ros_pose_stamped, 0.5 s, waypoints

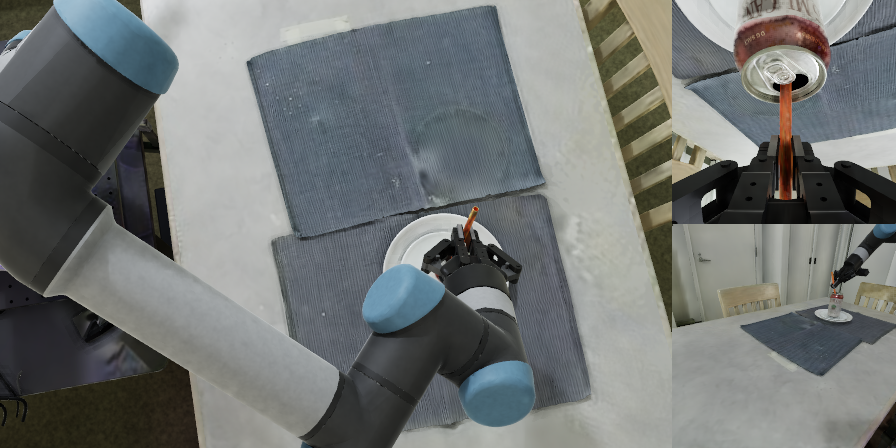R 646 -207 183, 16 69 -71, -96 28 5, 8. Camera 439 -363 1132, 4 21 -98, 98 -18 0
pose: {position: {x: 0.6459, y: -0.2071, z: 0.1829}, orientation: {x: -0.547, y: 0.744, z: 0.250, w: 0.291}}
gripper: {position: 0.0076}

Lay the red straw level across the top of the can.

pose: {position: {x: 0.6611, y: -0.1670, z: 0.3101}, orientation: {x: -0.567, y: 0.767, z: 0.197, w: 0.227}}
gripper: {position: 0.0001}
